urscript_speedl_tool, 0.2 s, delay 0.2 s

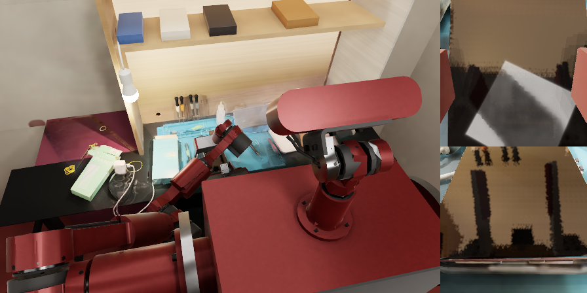R -2 939 750, -27 38 89, 96 0 29, 78. L -29 915 828, -14 86 48, 96 0 28, 53. Camera 962, 0 74 68, 100 0 0

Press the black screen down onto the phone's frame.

speedl(in_tool([0.000, 0.000, 0.000, 0.00, 0.00, 0.00]), a=5) # right
rq_move(57) # right
speedl(in_tool([-0.001, 0.002, 0.006, 0.00, 0.00, 0.00]), a=5) # left
rq_move(114) # left
